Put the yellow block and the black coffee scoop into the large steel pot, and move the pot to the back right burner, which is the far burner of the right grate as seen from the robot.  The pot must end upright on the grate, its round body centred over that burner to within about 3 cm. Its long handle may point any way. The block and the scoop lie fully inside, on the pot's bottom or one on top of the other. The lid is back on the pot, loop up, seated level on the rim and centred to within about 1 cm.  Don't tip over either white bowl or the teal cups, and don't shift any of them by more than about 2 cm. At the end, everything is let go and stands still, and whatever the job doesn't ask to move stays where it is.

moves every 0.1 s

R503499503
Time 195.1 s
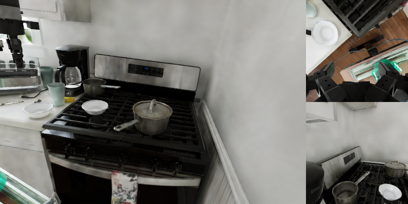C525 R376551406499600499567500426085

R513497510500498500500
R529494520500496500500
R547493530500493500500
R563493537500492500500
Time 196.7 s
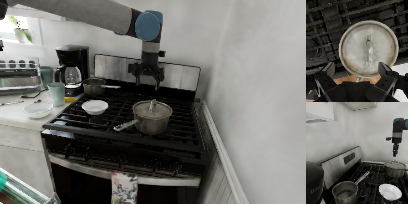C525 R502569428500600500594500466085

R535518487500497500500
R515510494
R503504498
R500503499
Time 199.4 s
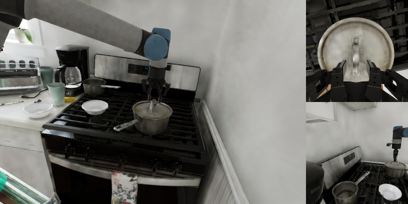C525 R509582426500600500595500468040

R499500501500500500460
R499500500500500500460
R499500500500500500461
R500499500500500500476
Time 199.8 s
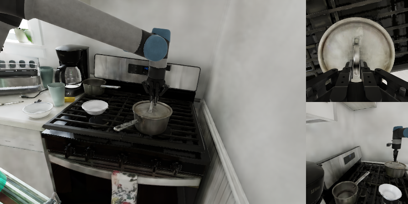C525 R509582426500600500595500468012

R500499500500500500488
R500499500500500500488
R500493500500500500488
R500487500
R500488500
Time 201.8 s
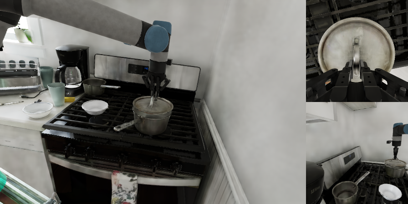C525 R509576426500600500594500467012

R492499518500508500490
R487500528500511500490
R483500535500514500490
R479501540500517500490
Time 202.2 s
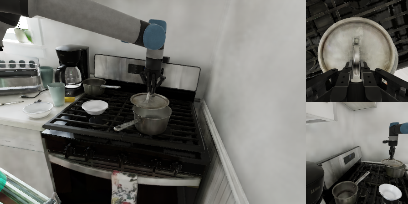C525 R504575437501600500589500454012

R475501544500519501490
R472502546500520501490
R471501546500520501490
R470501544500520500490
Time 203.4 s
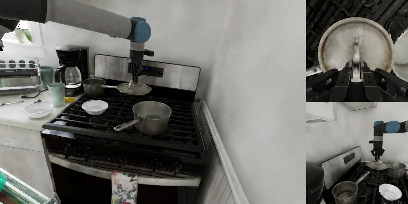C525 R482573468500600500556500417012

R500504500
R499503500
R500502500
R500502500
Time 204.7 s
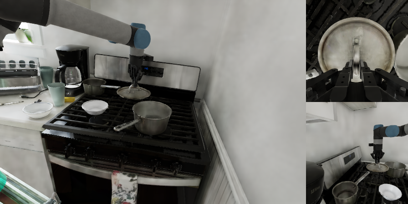C525 R482580468500600500556500417012

R500513500
R500513500
R500514500
R500517500
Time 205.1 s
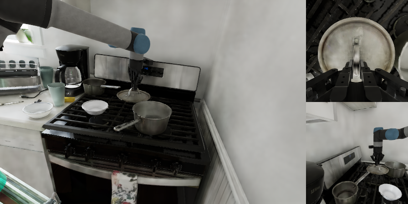C525 R482585468500600500556500417012

R500513500
R500513500
R500515500
R499518500
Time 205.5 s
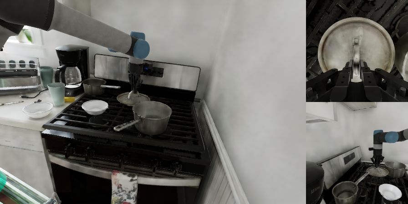C525 R482590468500600500556500417012

R499513500
R500513500
R500514500
R500518500
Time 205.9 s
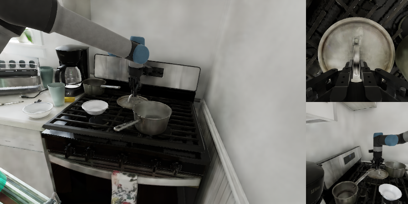C525 R482595468500600500556500417012

R500513500
R500513500
R500513499
R499515499
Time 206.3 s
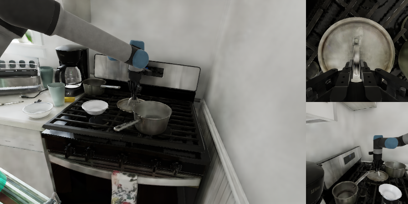C525 R482600468500600500556500417012

R500513500
R500509500
R500507500
R500506499
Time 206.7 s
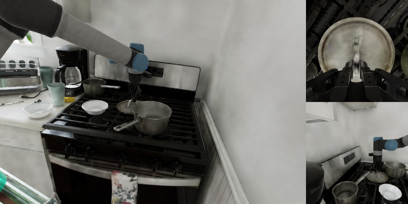C525 R482603468500600500556500417012

R500505500
R500504500
R500503500
hold
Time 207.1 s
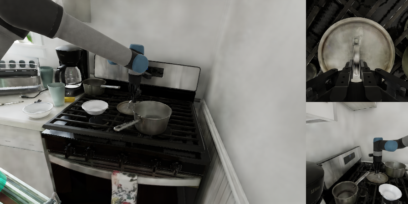C525 R482604468500600500556500417012

R500501500500500500538
R500500500500500500538
R500500500500500500538
R500500500500500500527
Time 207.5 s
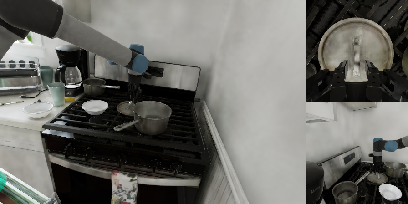C525 R482604468500600500556500417040

R500494500500500500516
R500488500
R500486500
R500484500
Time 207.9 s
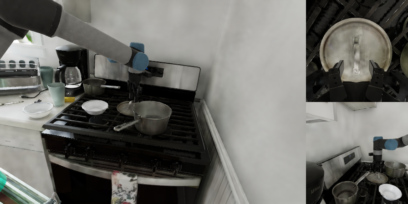C525 R482602468499600499556500417050

R500483500
R501482500
R501488500
R501493501
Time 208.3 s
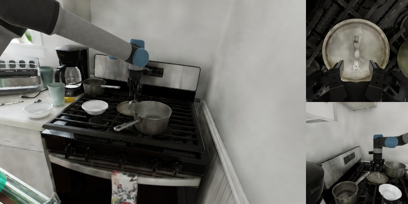C525 R482598468499600499556500417050

R501495500
R501495500
R500496500
R500497500
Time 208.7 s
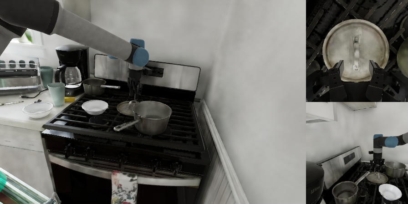C525 R482597468499600500556500417050

R500497500
R500498500
hold
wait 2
R488492503500502500500
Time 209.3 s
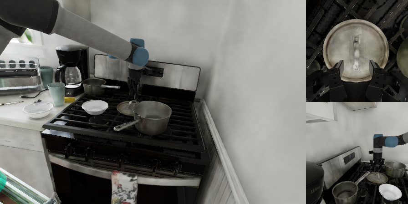C525 R482597468500600500556500417050

R455474507501506502500
R412452510501511504500
R379439505500515506500
R370439497499516507500
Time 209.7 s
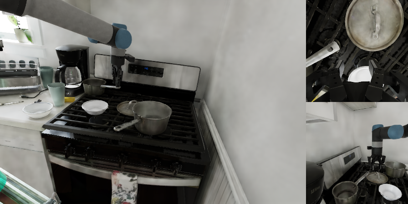C525 R450580470494600501543503410050

R384449488498514507500
R421467488499509505500
R463486493499504502500
R490499498
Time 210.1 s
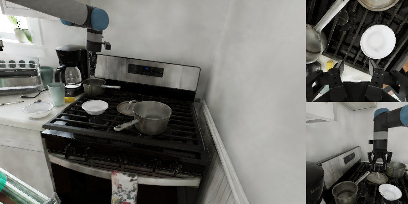C525 R424568467489599501533504406050

R499502499
R499503499
R499502500
R499502500
hold
R493508508499501500500
R473526528499504502500
R446549551498508503500
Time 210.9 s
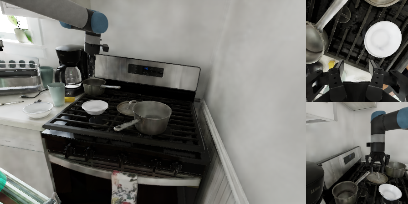C525 R418574473488599500530503405050

R421568565497510504500
R409575563496510504500
R412569551496509503500
R437549531497506502500
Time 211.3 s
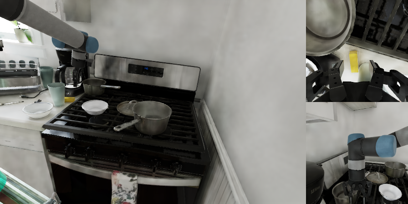C525 R388598493484599497518500402050

R470523514499503501500
R493506504
hold
hold
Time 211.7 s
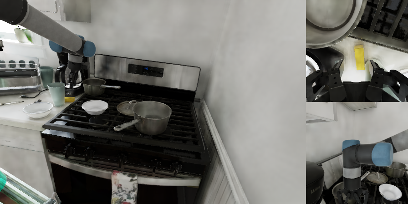C525 R383602495483598496517499401050

hold
R499512500
R497533497500499501500
R496541495
R497527495
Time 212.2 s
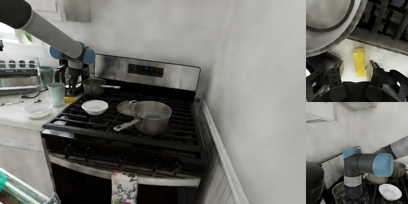C525 R382612494482598497518500402050

R499509498
R499502499
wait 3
R499506499
R498511498
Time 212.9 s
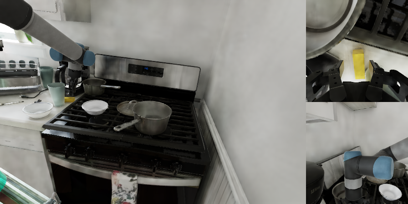C525 R382614494482598496518500402050

R497515498
R497516497
R497517497
R497517497
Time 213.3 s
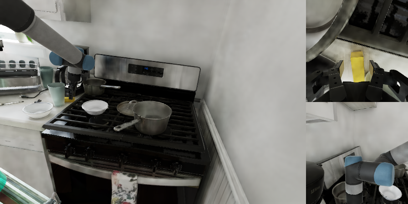C525 R381619493482598496518500402050

R497513498
R498509499
R498505499
R499504499
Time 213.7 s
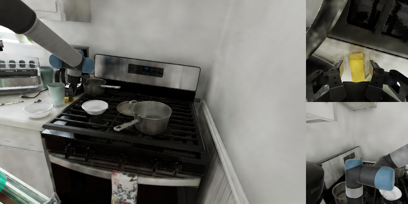C525 R380622492482598496518500402050

R499503499
hold
hold
hold
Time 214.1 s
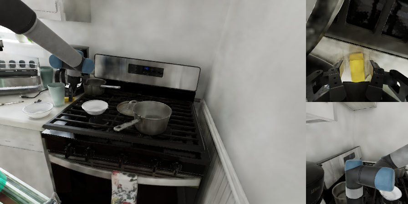C525 R380623492482598496518500402050

R500500500500500500460
R500500500500500500460
R500500500500500500460
R500500500500500500466
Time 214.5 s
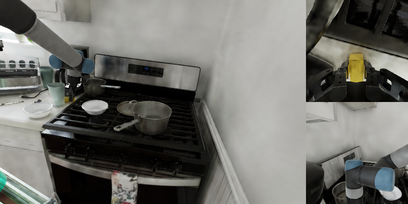C525 R380623492482598496518500402025

R500500500500500500475
R500500500500500500475
R501494501500500500475
R502488502
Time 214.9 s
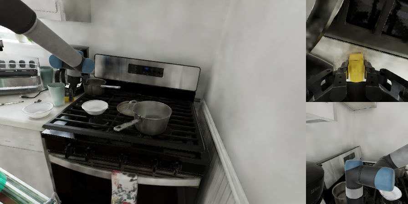C525 R380622492482598496518499402025

R503483502
R503484503
R504483503
R504481504
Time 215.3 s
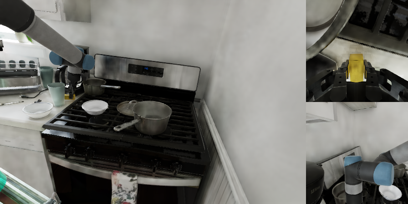C525 R381618493482598496518499402025

R505479503
R504481504
R505481503
R505480504
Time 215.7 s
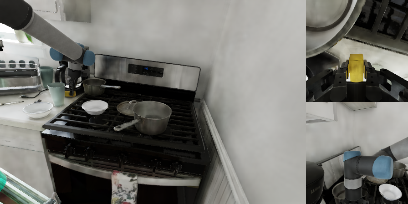C525 R382612494482598496518499402025

R505478504
R505481504
R505481503
R505480503
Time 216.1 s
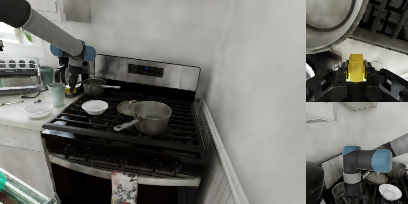C525 R382607495482598496518499402025

R505478503
R505480503
R505481503
R505480504
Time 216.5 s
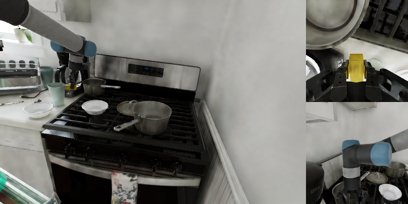C525 R383601495482598496518499402025

R505479504
R505480503
R505480502
R505480503
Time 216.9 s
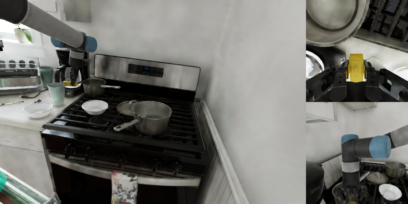C525 R384596496482598496518499402025

R506479503
R505481503
R505480502
R505480503
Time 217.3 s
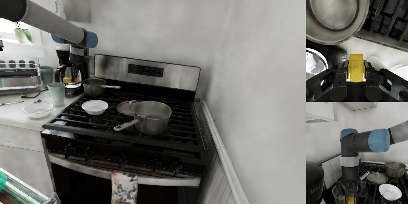C525 R385591497482598496518499402025

R505478503
R505480503
R504486501
R503492501
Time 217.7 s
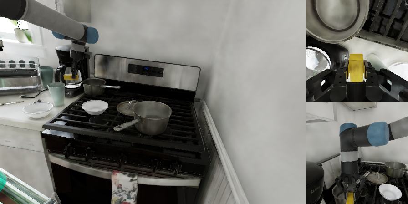C525 R386586498482598496518499402025

R503495500
R502495500
R502495500
R502495500
R502497500
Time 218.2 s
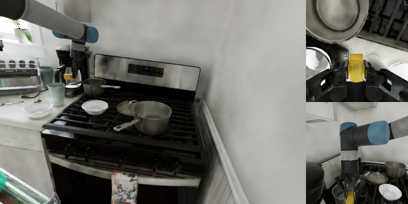C525 R386585498482598496518499402025

R501498500
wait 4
R507500500500502500490
R526499497500509499490
R553498493500519498490
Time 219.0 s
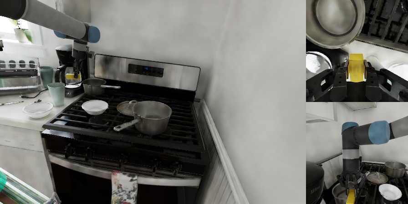C525 R392585497483598498511499401025

R580497486500529498490
R602497477500537498490
R619497466500543498490
R629496453500548497490
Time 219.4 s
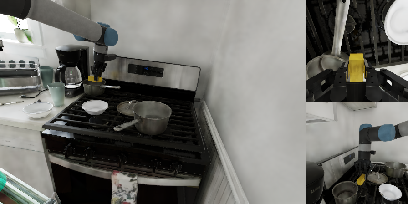C525 R430583488486599505464500407025

R633496440500551498490
R631495428501553498490
R625495418501553498490
R614495412501551498490
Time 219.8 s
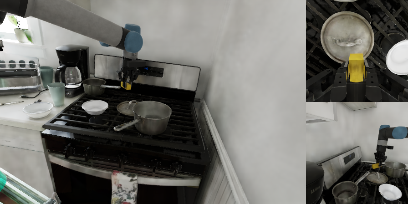C525 R478581462495599513414502449025

R600496410501547499490
R583496415502542499490
R565497425502535499490
R546498441501527499490
